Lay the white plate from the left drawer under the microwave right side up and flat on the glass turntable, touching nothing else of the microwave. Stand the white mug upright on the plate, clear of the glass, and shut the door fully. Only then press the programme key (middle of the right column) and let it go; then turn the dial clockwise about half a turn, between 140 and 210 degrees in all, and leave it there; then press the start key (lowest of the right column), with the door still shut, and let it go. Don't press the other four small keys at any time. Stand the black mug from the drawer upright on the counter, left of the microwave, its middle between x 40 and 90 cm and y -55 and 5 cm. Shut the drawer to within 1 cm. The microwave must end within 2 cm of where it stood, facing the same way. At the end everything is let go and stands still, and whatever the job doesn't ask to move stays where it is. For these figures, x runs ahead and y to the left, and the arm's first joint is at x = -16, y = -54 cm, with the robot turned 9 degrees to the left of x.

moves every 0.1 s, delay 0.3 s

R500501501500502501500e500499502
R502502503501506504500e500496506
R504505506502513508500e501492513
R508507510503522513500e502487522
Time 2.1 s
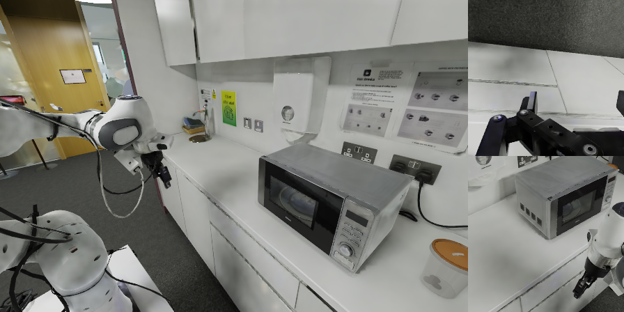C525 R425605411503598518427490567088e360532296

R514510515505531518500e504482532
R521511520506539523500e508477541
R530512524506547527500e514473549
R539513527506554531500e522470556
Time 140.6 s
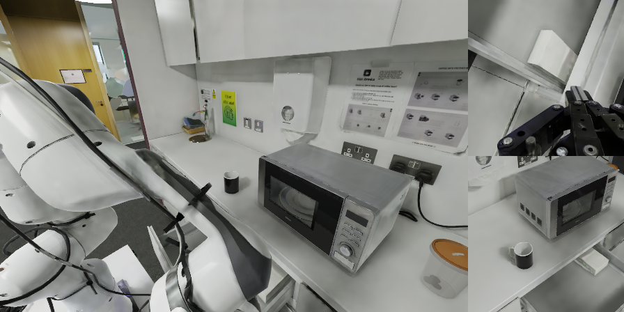C525 R505637321518572567520430569000e409517325

R463510490500494498500
R463512489501495498500
R463514487501495498500
R460517485501494498500
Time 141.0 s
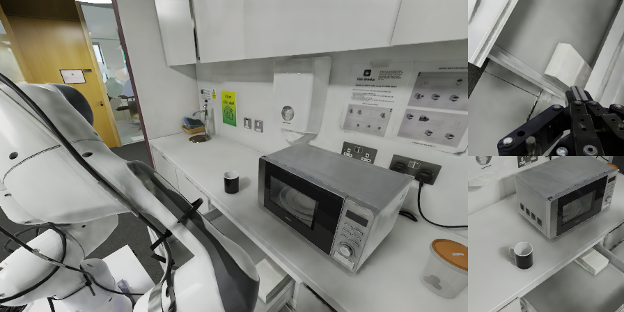C525 R497641316515574566518432572000e409517324

R467514489501495498500
R467516488501495498500
R467518487501494498500
R464521484500494498500
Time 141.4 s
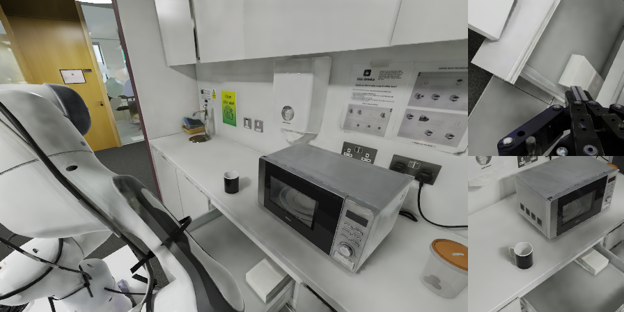C525 R487647309512575565516434573000e408518323

R469518487501495498500
R471523488500495498500
R473528489500495498500
R474530489499495498500
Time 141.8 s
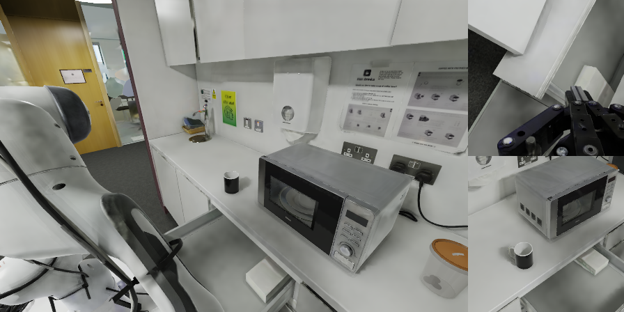C525 R479652303510576564514435575000e410518320

R485537497500496498500
R496541506500497498500
R508538514500497498500
R518534520501498497500
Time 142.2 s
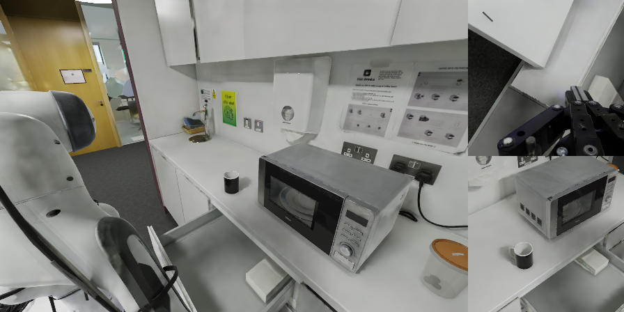C525 R473659298507577564513436576000e414520317

R523523521501499496500
R524513519501500496500
R523505517501500496500
R522501516501500496500
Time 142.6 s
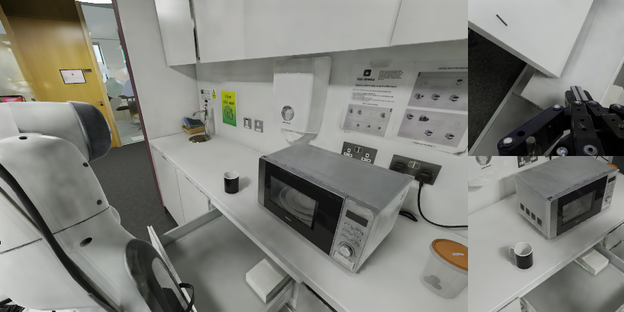C525 R472670301505577564512436576000e422523315

R524499519502503495500
R527500522502505496500
R533500528504509495500
R542500535506512495500
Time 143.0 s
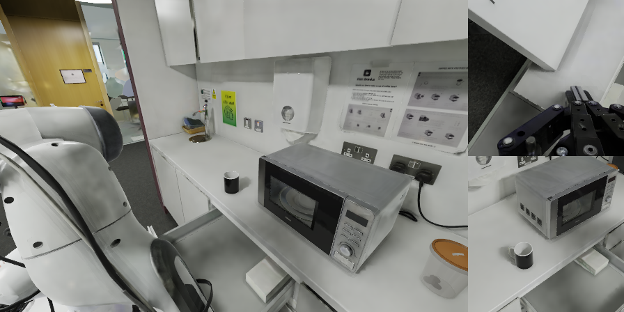C525 R478672304504577564510436576000e426525315

R536500531505510496500
R539500533505510496500
R541500534506512496500
R543499535507514495500
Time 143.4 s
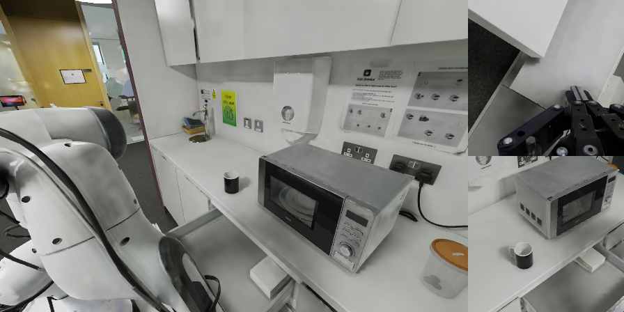C525 R486672311512574566514433573000e428526315

R546499537507514495500
R548499538507514495500
R548499538507514495500
R549499538507514495500
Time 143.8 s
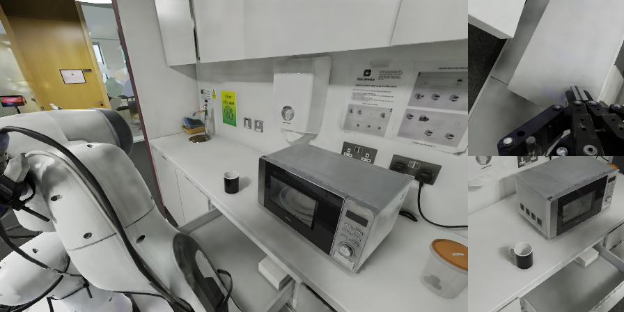C525 R494672317520570568519429568000e430527317

R548499537507515496500
R547499536507514496500
R547499536507515496500
R548499535507515495500
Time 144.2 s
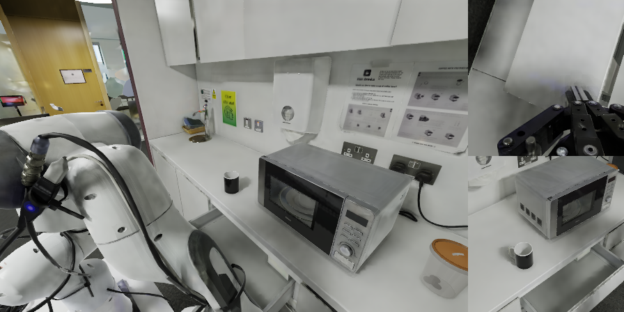C525 R507672328532564570525423559000e435529318

R547499535507515495500
R547499534506514495500
R548499534506514495500
R547499533506514494500
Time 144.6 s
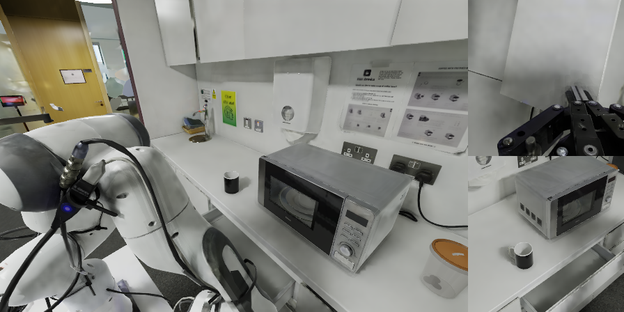C525 R519672337543558569531418549000e439531320

R545499531504511495500
R542499528502507495500
R536499524500504496500
R532499520499503497500
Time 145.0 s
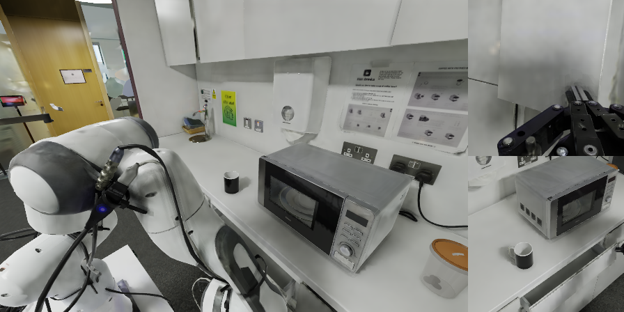C525 R529672345552552567535415539000e443534322

R526499516499503498500
R522499512499503498500
R519499510499504499500
R517499509500504499500
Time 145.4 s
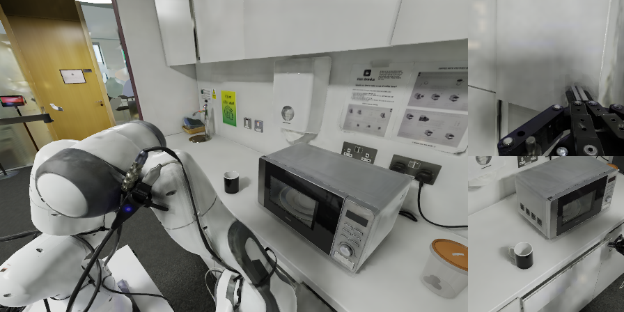C525 R538672353555550567533413537000e446537324

R517499510500504499500
R517499510500503499500
R514499509500503499500
R512499507500503500500
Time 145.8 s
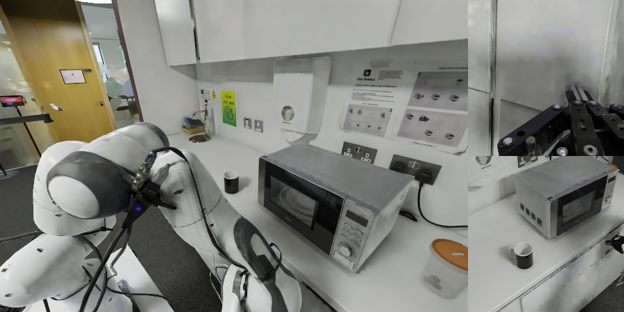C525 R541672354555550567533413538000e448538325

R499499497499503500500
R487498488499503500500
R476496479500503499500
R465493471500503499500
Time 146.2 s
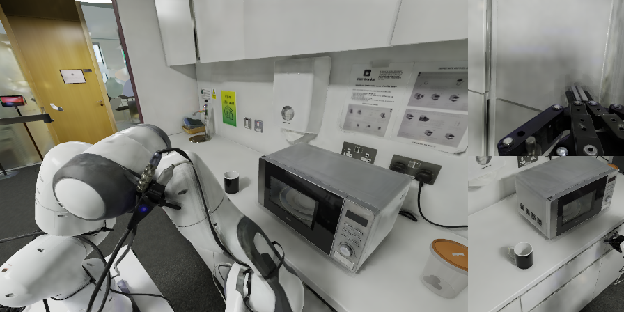C525 R543672356556550567533413538000e449539325

R468472469504503494500
R475450471508503490500
R487430475510503487500
R495419480511503485500
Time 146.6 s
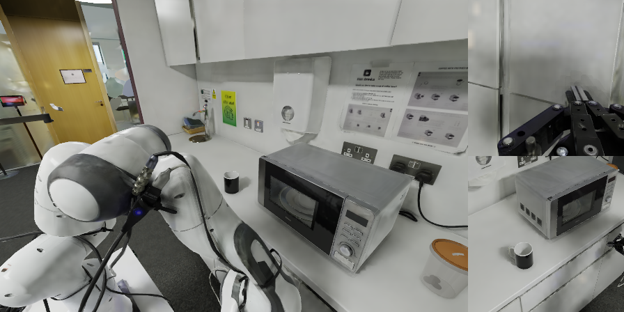C525 R539674349557550565535414536000e447537323

R505416487512503485500
R512418493512503486500
R523425499511502489500
R532432503510502491500
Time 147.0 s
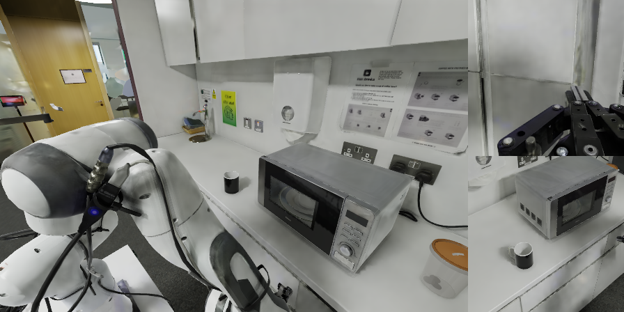C525 R539659341564537567526407526000e441533320

R543438505508502492500
R551442507508503492500
R556445509508503492500
R558447510508503492500
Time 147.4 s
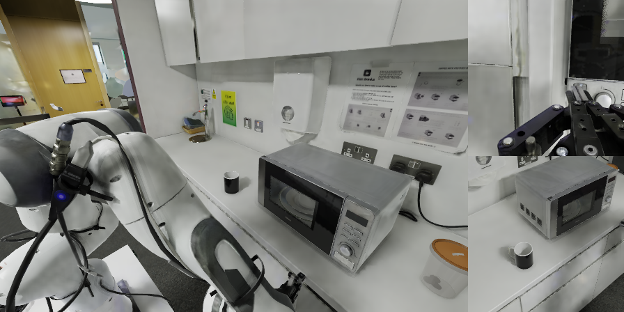C525 R548639340568524569516403517000e435529320

R560450509508504493500
R562453508508504493500
R546469505506504495500
R530484502504503497500
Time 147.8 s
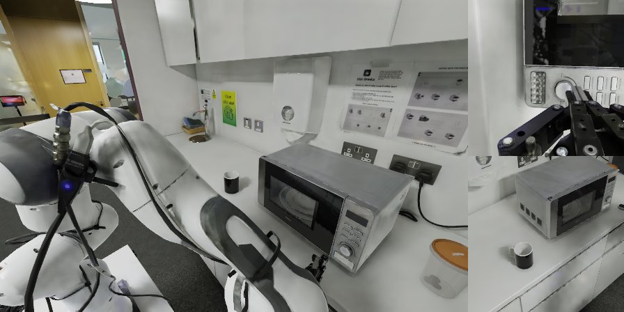C525 R563623342570514570510401511000e436529321

R517496500502503499500
R510499498502504500500
R507498499501504500500
R506496499501504500500
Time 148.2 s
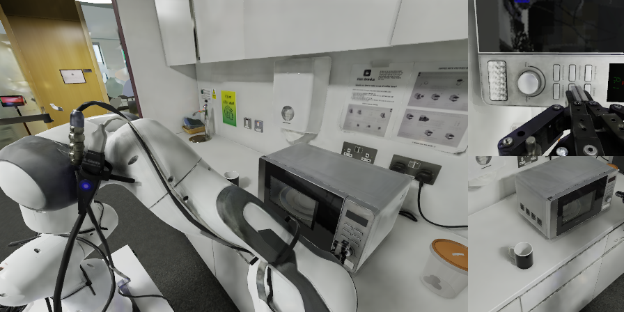C525 R575613344570508571505400506000e439531322

R504496500
R502497501
hold
hold
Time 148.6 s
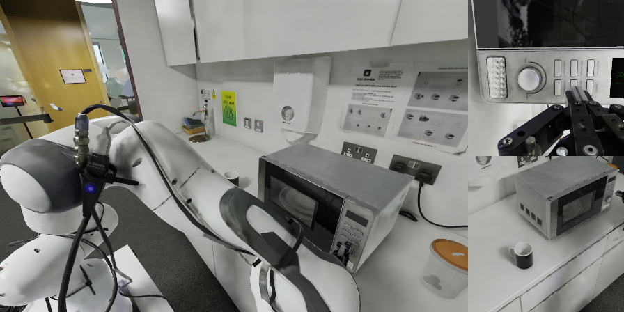C525 R576613343572507569506400505000e440532322

R498499499
R498499499
R498498499
R498498500
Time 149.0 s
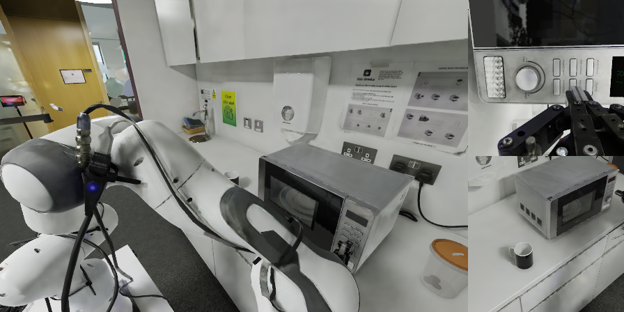C525 R577613343573507568506400504000e440532322

R498498500
R498499500
R498500500
R498501500
R498501500
R498501500
R503501504
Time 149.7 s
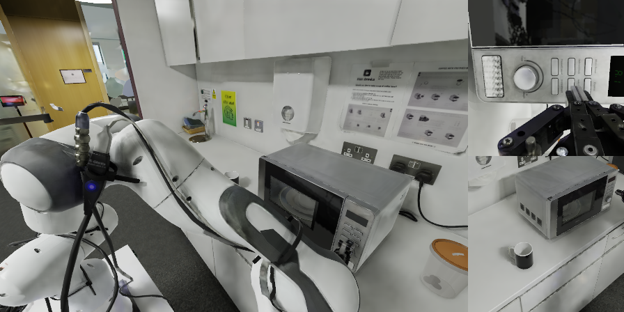C525 R577613343573507568505400505000e440532322

R508501507
R512501509
R514501509
R515501508
R516501506
R516502505
R517504505
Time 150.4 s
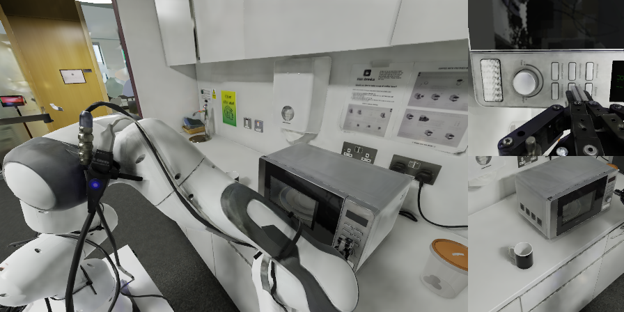C525 R578613345573508568506400505000e440532323

R518505505
R518505505
R517505504
R515505502
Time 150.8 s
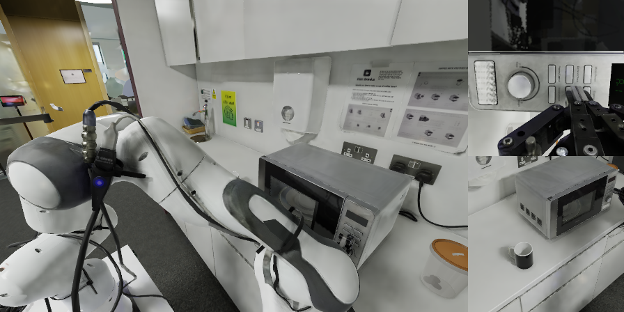C525 R579612347573508568505400506000e440532323

R513505501
R512505500
R511505500
R510505500
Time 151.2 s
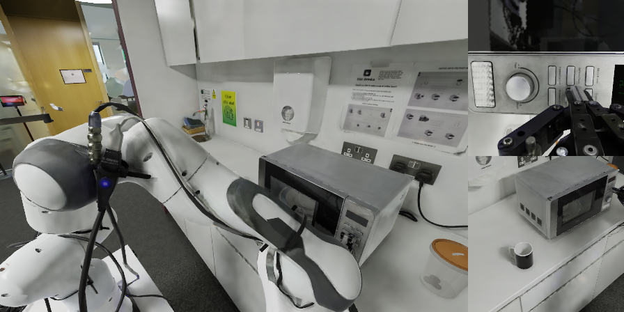C525 R581612348573508568505400506000e442533324

R507504500
R505502501
R503500502
R503499502
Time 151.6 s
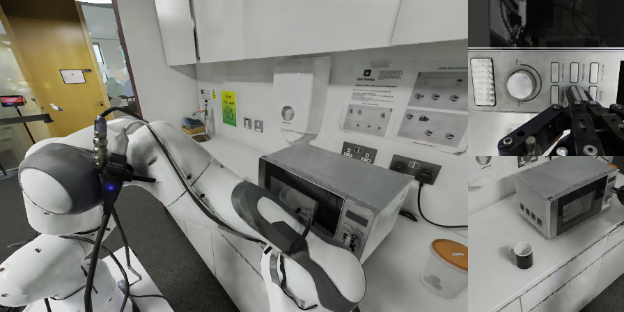C525 R582613348573507568505400506000e443534323

R503499502
R503499502
R503499502
R503499502
R503499502
R503499502
R503499502
R494499496
R485499490
R479511489502502498500
R475520490503503498500
R474522493503503496500
R477521497502503495500
R481517499502503495500
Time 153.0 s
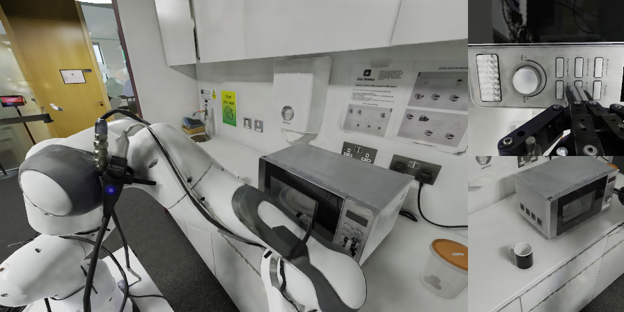C525 R582615346574508567506400504000e444534323

R483512501502503495500
R485508502502502495500
R486505502501502495500
R487504501501501495500
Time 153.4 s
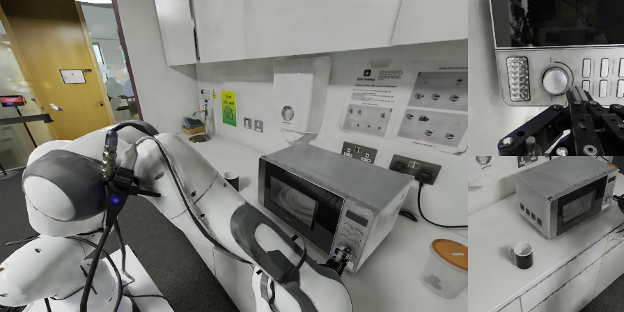C525 R578624345577505563505400502000e445536322

R487503501501501495500
R487503501501501495500
R487503501501501495500
R487500501501501496500
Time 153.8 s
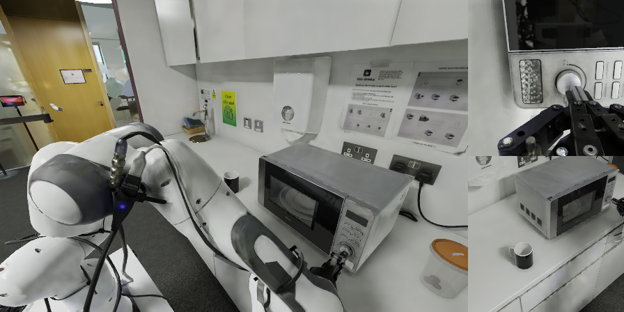C525 R578627346579504562504400501000e446537322

R488497500500500496500
R488495500500500496500
R489493500500500496500
R489493500500500496500
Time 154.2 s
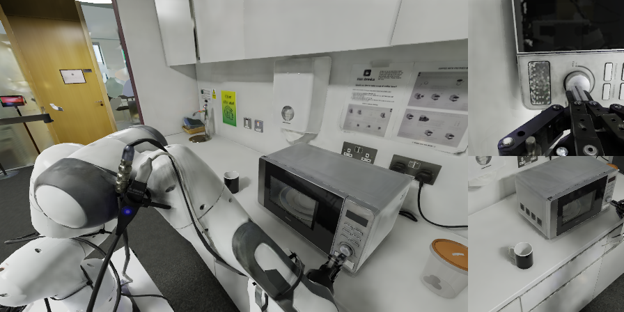C525 R577630346580503560503400500000e448538321

R488493500500500496500
R489494499
R491494498
R494494497
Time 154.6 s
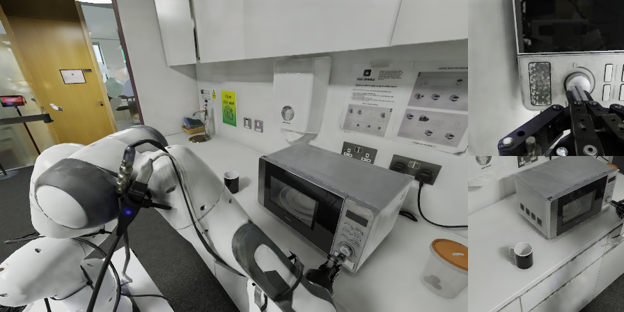C525 R577630347580501560501400500000e448538321

R496494498
R498495500
R499497501
hold
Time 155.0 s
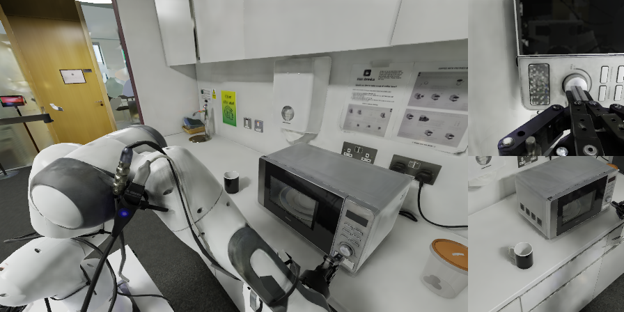C525 R575629346580500560499400500000e447538321

R501502501
R501503501
R502503500
R502502500
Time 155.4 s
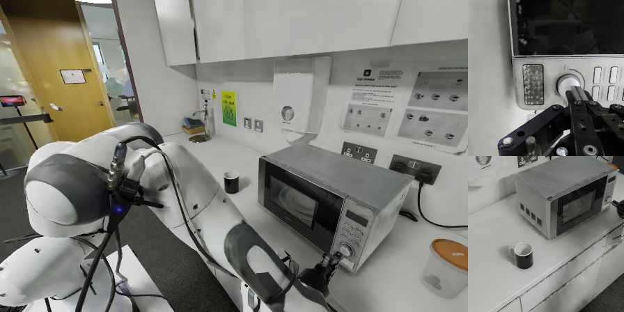C525 R574627346580499560499400500000e446537321

R502502500
R502502500
R502502500
R502502500
R506502503500500501540
R510502506500500501540
R510502505500500501540
R513502506500500501535
R514503506500500501527
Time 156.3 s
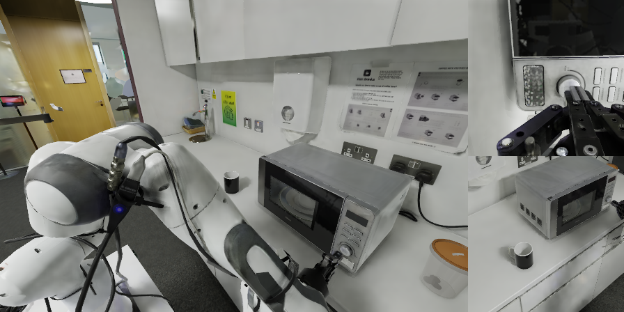C525 R574628346580499560499400500007e446537321

R515504506500500501518
R516505507500500501509
R516505507
R516505506
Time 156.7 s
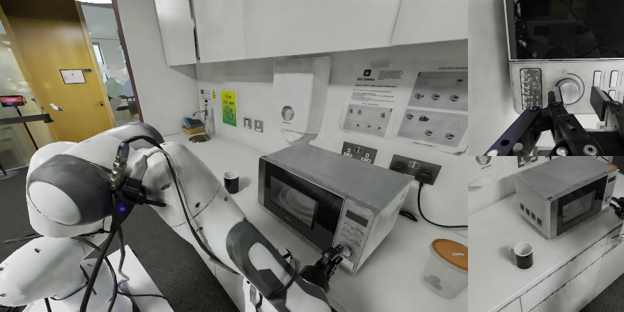C525 R576627348580499561499400500046e446537321

R513504504
R511504503
R509504501
R508504501
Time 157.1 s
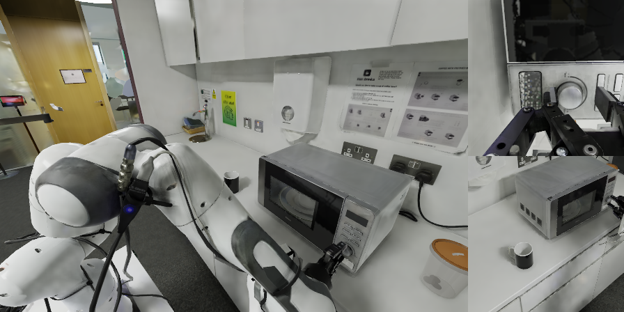C525 R578627350580499561498400500047e447538322

R508504501
R507504501
R506503501
R505503501
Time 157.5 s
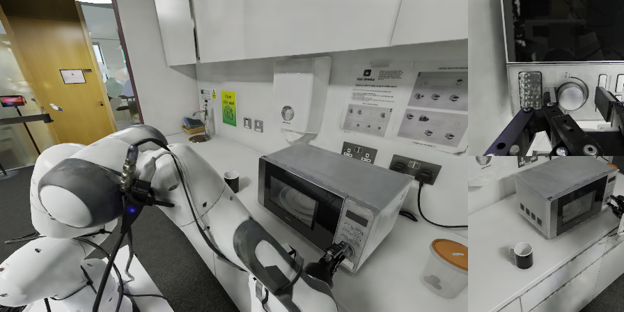C525 R579627350580499561498400500047e448538322

R503502500
hold
hold
R499499498
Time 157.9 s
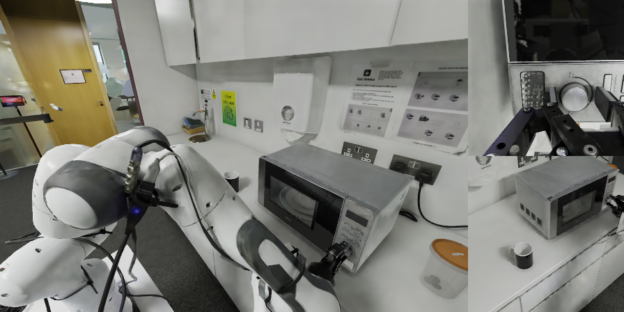C525 R580628351580499561500400500047e449539322

R499499499
hold
R498499500
R498499501
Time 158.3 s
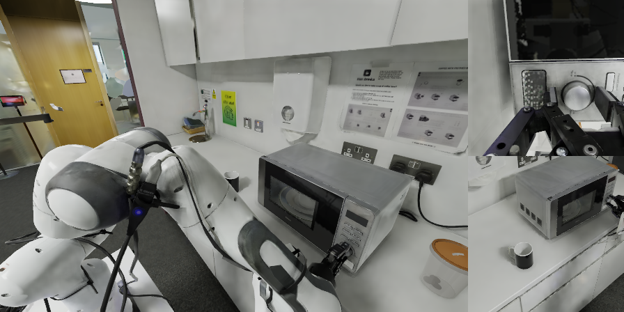C525 R581628350580500560500400500047e449540322

R498499500
R498498500
R498499500
R498498500500500500460
R498498500500500500460
R498498500500500500460
R498498500500500500465
R498499500500500500471
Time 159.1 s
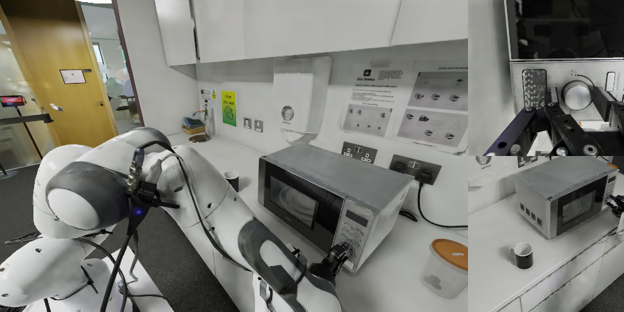C525 R581628350580500560500400500040e449540322

R498499500500500500471
R498499500500500500471
hold
hold
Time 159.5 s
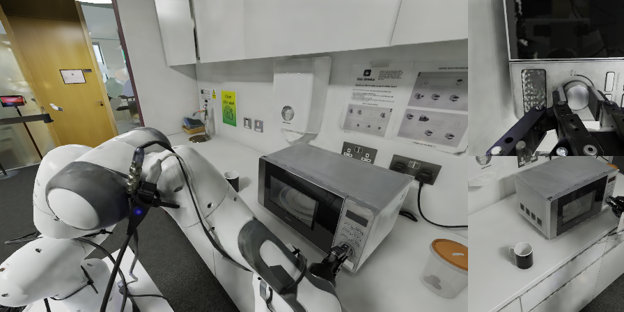C525 R581628350580500560500400500029e449540322

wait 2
R498499500506500505490
R498499500513500510490
R498499500526500520490
R498499500536500527490
R498499500545500534490
R498499500550499539490
R498499500553499541490
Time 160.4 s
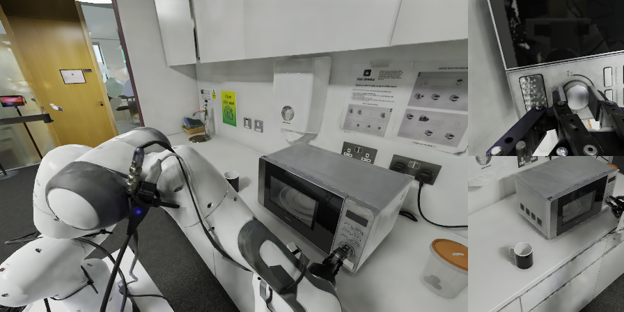C525 R581628350580499560515404478029e449540322

R498500500554499542490
R498500501555499542490
R498500501555499542490
R498500501555498542490
